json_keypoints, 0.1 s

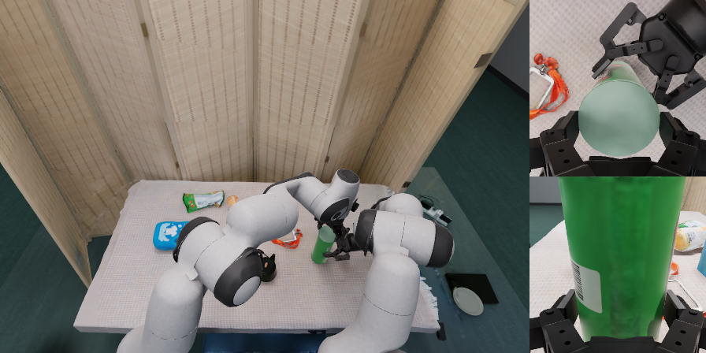R 458 -253 110, -1 97 -25, 100 1 1, 69. L 456 -249 218, -1 0 -100, -72 -70 1, 69. Camera -96 21 1134, 68 -2 -73, -1 -100 2
{"right": {"points": [459.1, -369.2, 139.7, 413.1, -253.6, 109.3, 502.5, -252.5, 109.8]}, "left": {"points": [456.8, -249.0, 338.5, 424.1, -280.3, 218.8, 487.8, -218.4, 218.2]}}

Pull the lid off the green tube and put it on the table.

{"right": {"points": [458.6, -370.0, 138.9, 432.9, -254.5, 107.3, 482.1, -254.0, 107.6]}, "left": {"points": [477.5, -249.1, 367.9, 460.7, -268.1, 248.1, 492.8, -231.2, 247.7]}}
